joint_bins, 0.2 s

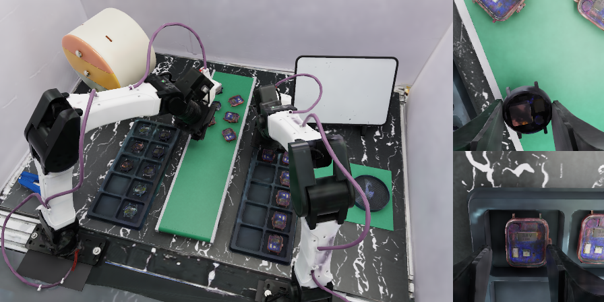R joints 25 110 76 -30 12 23, 400 -148 45, 49 -1 -87, -1 -100 1, 44. L joints -35 111 88 -39 -9 -17, 372 60 89, 48 -14 -87, -27 -96 0, 36. Camera -192 -159 888, 54 13 -83, 23 -97 0

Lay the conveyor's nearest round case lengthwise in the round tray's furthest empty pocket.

140 145 162 115 110 94 162 134 84 83 130 130 131 66
